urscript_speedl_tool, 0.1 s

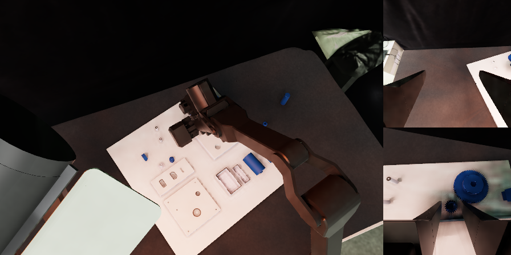R 6 747 363, -29 85 43, 83 0 56, 31. L -304 499 101, -24 67 70, 95 1 32, 86. Camera 778, 0 91 42, 100 1 0

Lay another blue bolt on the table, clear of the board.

speedl(in_tool([0.000, 0.000, 0.000, 0.00, 0.00, 0.00]), a=5) # right
rq_move(233) # right
speedl(in_tool([0.000, 0.000, 0.000, 0.00, 0.00, 0.00]), a=5) # left
rq_move(0) # left
